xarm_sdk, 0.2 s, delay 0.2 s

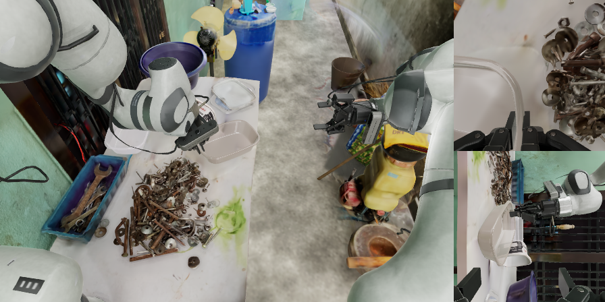R 618 -265 176, -10 99 -11, 1 11 99, 88. L 532 110 75, 12 -17 -98, -56 80 -21, 12. Camera -78 -21 739, 68 4 -74, 8 -100 1
right.set_servo_cartesian([618.2, -264.6, 176.1, 96.5, -1.2, -174.5])
right.set_gripper_position(850)
left.set_servo_cartesian([532.1, 110.3, 75.1, -168.0, -0.2, -145.0])
left.set_gripper_position(111)

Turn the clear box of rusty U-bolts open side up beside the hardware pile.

right.set_servo_cartesian([618.4, -264.6, 176.1, 96.5, -1.3, -174.5])
right.set_gripper_position(849)
left.set_servo_cartesian([532.5, 109.8, 62.4, -168.1, -0.1, -145.2])
left.set_gripper_position(4)
